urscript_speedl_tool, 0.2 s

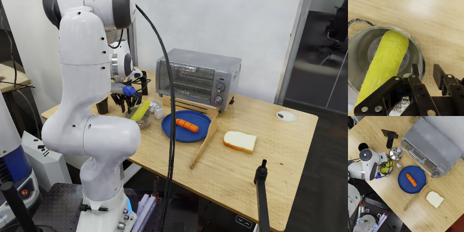R -231 675 1052, 0 100 0, -96 0 29, 29. Camera 736, 0 56 83, 100 0 0

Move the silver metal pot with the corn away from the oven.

speedl(in_tool([0.000, 0.001, 0.031, 0.00, 0.00, 0.00]), a=5)
rq_move(173)
